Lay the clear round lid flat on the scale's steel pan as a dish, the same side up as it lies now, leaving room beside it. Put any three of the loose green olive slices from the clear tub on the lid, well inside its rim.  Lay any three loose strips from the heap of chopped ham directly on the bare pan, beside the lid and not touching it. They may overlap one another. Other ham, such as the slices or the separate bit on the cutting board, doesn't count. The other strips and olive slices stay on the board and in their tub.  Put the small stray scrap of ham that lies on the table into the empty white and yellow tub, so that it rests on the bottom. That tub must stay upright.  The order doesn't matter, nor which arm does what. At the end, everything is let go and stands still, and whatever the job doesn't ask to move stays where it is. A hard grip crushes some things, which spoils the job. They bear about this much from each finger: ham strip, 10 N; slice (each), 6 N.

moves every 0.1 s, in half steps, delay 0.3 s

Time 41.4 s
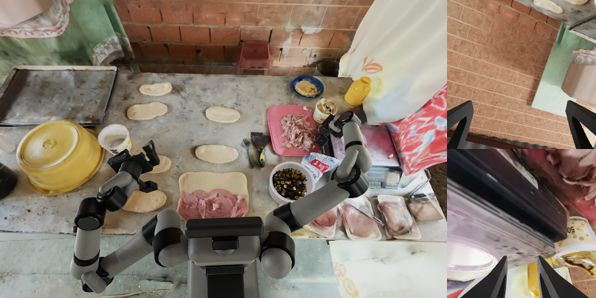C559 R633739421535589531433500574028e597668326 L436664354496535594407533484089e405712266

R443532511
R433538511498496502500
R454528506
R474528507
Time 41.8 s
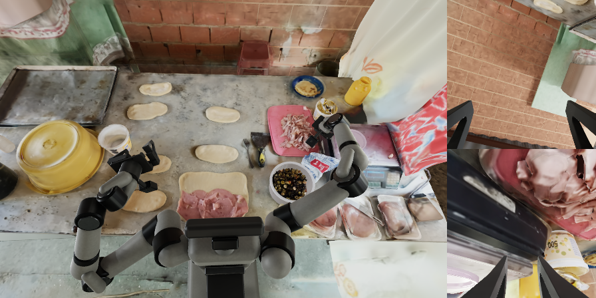C559 R625743422533589531432499574028e597668327 L436664354496535594407533484089e405712266

R482532509500498500500
R482534507
R488526507
R488516509
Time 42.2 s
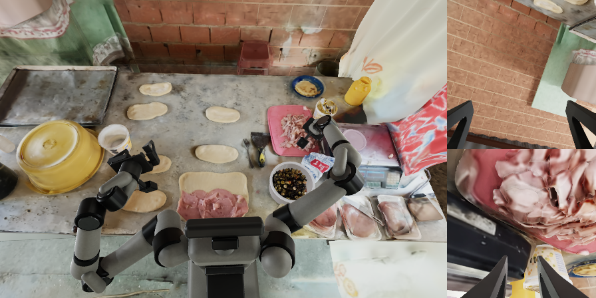C559 R616750424532590531431500572028e595670329 L436664354496535594407533484089e405712266

R488512509e483496517
R490512510e481496517
R494510508500498500500
R492508510
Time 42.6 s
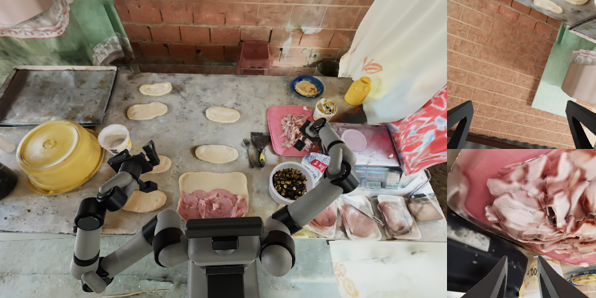C559 R614756425532590530430500572028e594673331 L436664354496535594407533484089e405712266

R490512506
R490510502
R492500504
R492496504
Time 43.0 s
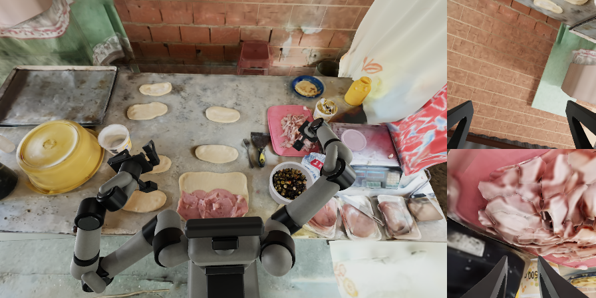C559 R614758426532590531430501572028e591672334 L436664354496535594407533484089e405712266

R492496504
R494496506
R494498504
R496500502
hold
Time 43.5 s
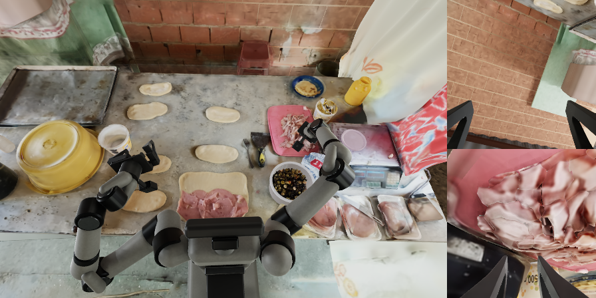C559 R613759426532590530430501572028e591673334 L436664354496535594407533484089e405712266

hold
R504512504
R508520508
R508526504
R506526500
R500522502
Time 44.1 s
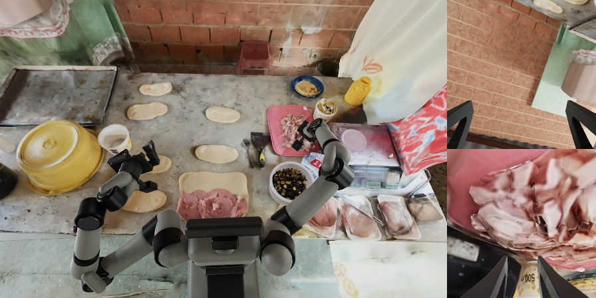C559 R613759427531590531430499571028e591674334 L436664354496535594407533484089e405712266

R500516502
R502516502
R502518500
R502518500
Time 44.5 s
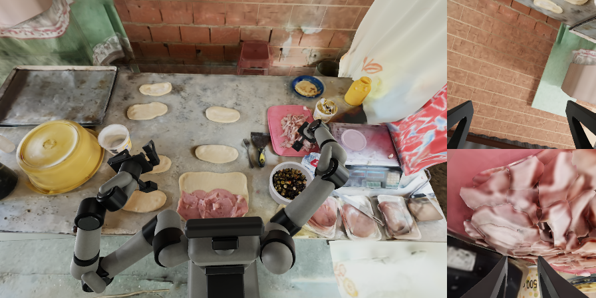C559 R615763429532589532431499572028e589678337 L436664354496535594407533484089e405712266

R498512498
R498506498
hold
hold
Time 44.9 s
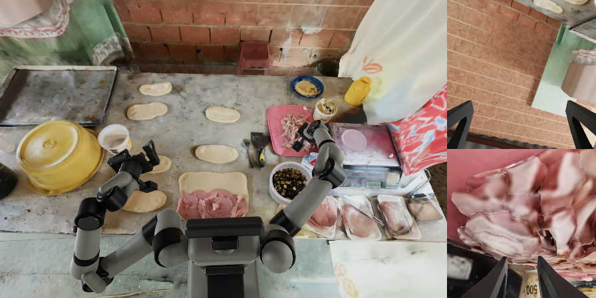C559 R615765429532589531430500572028e588680338 L436664354496535594407533484089e405712266

hold
hold
hold
hold
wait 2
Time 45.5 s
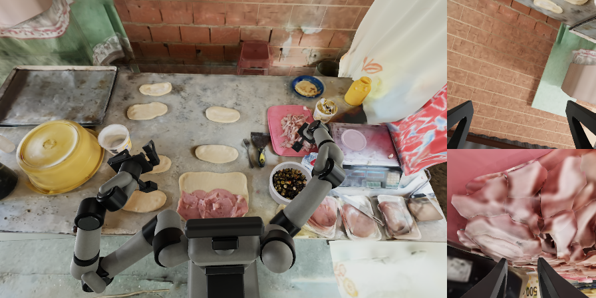C559 R615766429532590531430500572028e588681338 L436664354496535594407533484089e405712266

R500500500500500500495
R500500500500500500495
R500500500500500500495
R500500500500500500495
R500500500500500500495
R500500500500500500495
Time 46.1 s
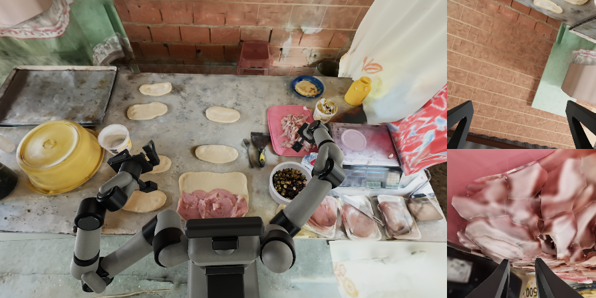C559 R615766429532590531430500572023e588681338 L436664354496535594407533484089e405712266

hold
hold
R500500500500500500509
R498470490
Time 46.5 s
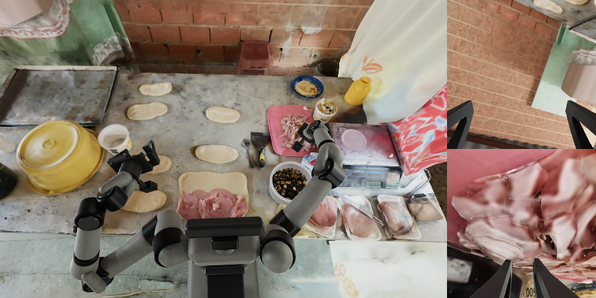C559 R615766429532590531430500572019e588681338 L436664354496535594407533484089e405712266

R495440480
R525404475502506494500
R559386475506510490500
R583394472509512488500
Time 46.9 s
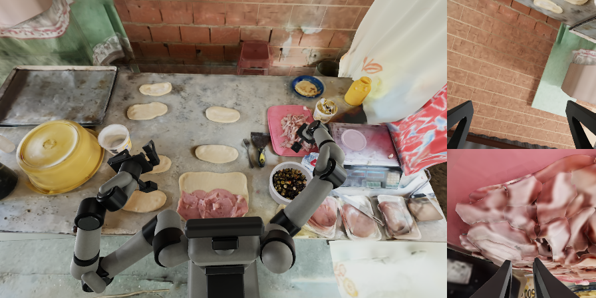C559 R612764427529591530429500571019e589678336 L436664354496535594407533484089e405712266

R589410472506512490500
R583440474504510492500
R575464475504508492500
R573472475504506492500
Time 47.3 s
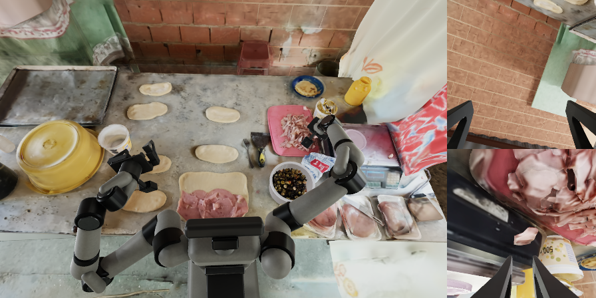C559 R624744422536588531434501575019e595666328 L436664354496535594407533484089e405712266

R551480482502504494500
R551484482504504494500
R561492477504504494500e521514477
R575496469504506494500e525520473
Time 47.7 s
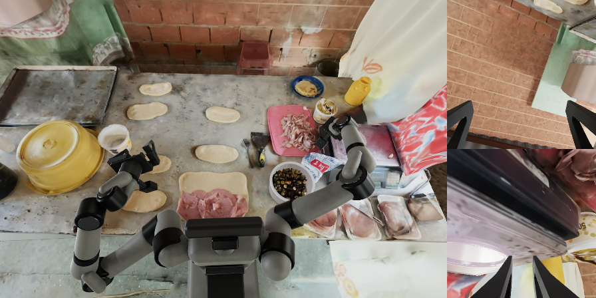C559 R638738417542585531438502578019e599664323 L436664354496535594407533484089e405712266

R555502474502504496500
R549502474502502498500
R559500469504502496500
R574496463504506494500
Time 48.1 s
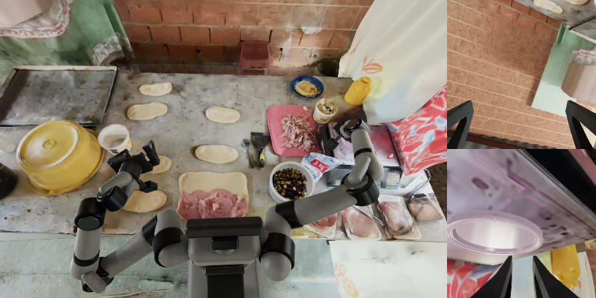C559 R649735413546583532440502580019e602666319 L436664354496535594407533484089e405712266

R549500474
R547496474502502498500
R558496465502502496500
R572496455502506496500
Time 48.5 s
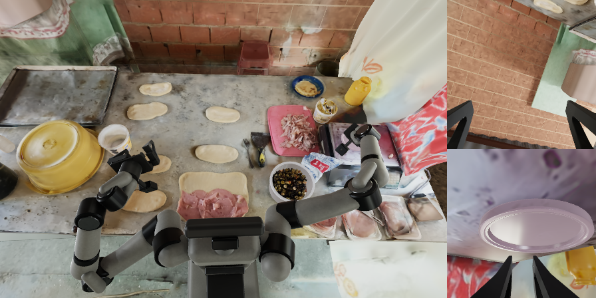C559 R660736407548581533442501581019e604668316 L436664354496535594407533484089e405712266

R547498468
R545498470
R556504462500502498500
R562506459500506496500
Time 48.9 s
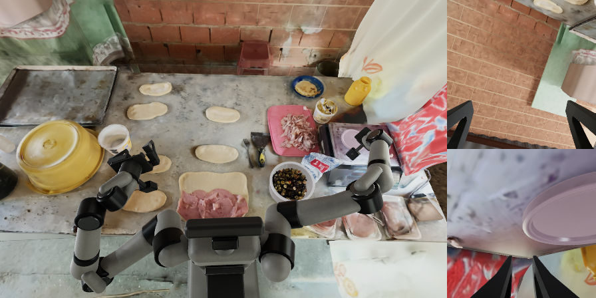C559 R671734401550580534444500583019e605669314 L436664354496535594407533484089e405712266

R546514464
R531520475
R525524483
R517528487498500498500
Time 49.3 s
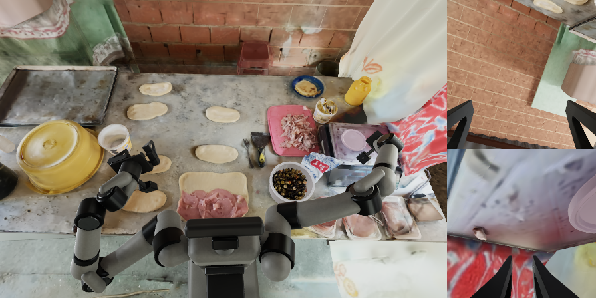C559 R681734395551579534445499584019e606672314 L436664354496535594407533484089e405712266

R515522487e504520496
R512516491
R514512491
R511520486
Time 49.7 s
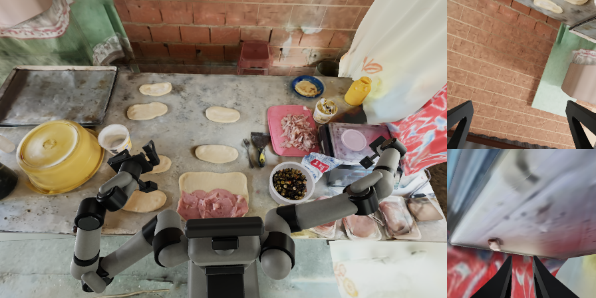C559 R685738393551579534445499584019e606677315 L436664354496535594407533484089e405712266

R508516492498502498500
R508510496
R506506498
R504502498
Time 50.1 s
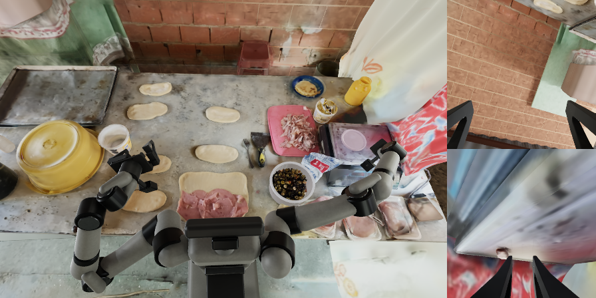C559 R687741391551579533446500584019e606680315 L436664354496535594407533484089e405712266

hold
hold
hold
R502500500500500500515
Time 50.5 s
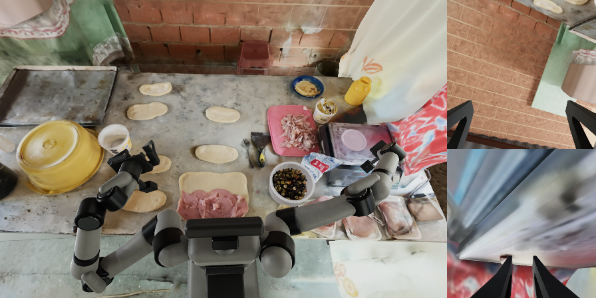C559 R687742390552579532446501584019e606681316 L436664354496535594407533484089e405712266

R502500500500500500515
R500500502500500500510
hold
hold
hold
